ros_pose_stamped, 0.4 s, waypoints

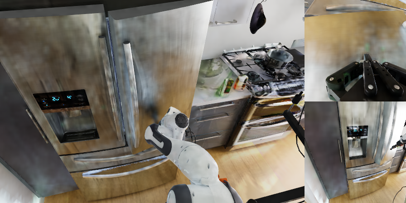R 458 -341 209, 60 -13 -79, 25 97 2, 0. Camera -99 170 1151, 55 -45 -70, -63 -78 1
pose: {position: {x: 0.4584, y: -0.3407, z: 0.2087}, orientation: {x: 0.120, y: 0.938, z: -0.030, w: 0.324}}
gripper: {position: 0.0000}

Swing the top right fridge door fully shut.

pose: {position: {x: 0.5041, y: -0.3464, z: 0.2145}, orientation: {x: 0.115, y: 0.936, z: -0.041, w: 0.331}}
gripper: {position: 0.0003}
